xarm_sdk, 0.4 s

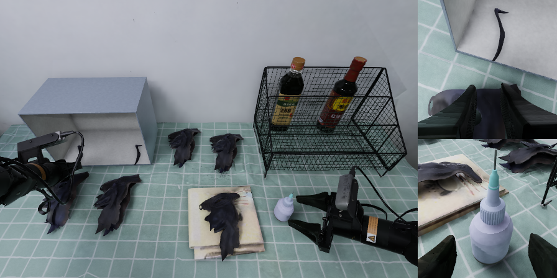R 269 -187 51, 49 77 -41, 85 -52 4, 63. L 389 426 55, 63 14 -77, 32 -94 10, 21. Camera 26 38 561, 69 -2 -72, -2 -100 1
right.set_servo_cartesian([269.2, -186.6, 50.6, 174.9, -65.9, 63.5])
right.set_gripper_position(540)
left.set_servo_cartesian([389.4, 425.7, 54.5, 172.8, -39.5, 23.5])
left.set_gripper_position(175)

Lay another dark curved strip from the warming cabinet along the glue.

right.set_servo_cartesian([260.9, -203.1, 64.1, 174.2, -65.9, 58.4])
right.set_gripper_position(546)
left.set_servo_cartesian([437.4, 428.3, 31.8, 173.3, -39.2, 23.4])
left.set_gripper_position(187)
